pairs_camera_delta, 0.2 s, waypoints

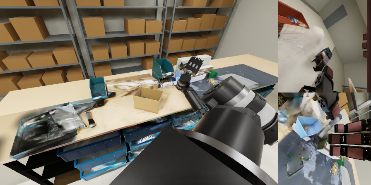R 439 -239 1070, -31 -67 67, 92 -3 39, 13, tips -20 93 160, -27 118 147, -39 122 109, -37 142 85. L -597 551 254, -65 -15 74, 76 -9 65, 122, tips -34 -91 164, 70 -223 214, 65 -250 189, 62 -267 155. Base. Head -44 38. Camera 655, 1 -79 -61

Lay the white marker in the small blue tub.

R: position x=-2 y=-10 z=+4 rotation rx=+2.3 ry=-0.7 rz=+0.8 grip=-2 thumb thumb_x=+0 thumb_y=+0 thumb_z=+0 index index_x=-1 index_y=+0 index_z=+0 middle middle_x=+0 middle_y=-1 middle_z=-1 ring ring_x=+0 ring_y=+0 ring_z=+0 | L: position x=+0 y=+0 z=+0 thumb thumb_x=+0 thumb_y=+0 thumb_z=+0 index index_x=+0 index_y=+0 index_z=+0 middle middle_x=-1 middle_y=+0 middle_z=+0 ring ring_x=-1 ring_y=+0 ring_z=+0 | base forward=+0 left=+0 turn_left=+0.0 | head pan=+0.2 tilt=+0.1
